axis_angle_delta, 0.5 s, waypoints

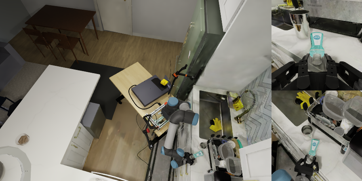R 565 -222 26, 28 85 -44, 95 -31 0, 36. Camera 380 -864 1732, -43 34 -84, 61 79 0

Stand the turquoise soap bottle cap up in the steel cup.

position: 0.0 -0.1 0.1; rotation: 0.38 -0.33 0.87 0.3; gripper: 0.0
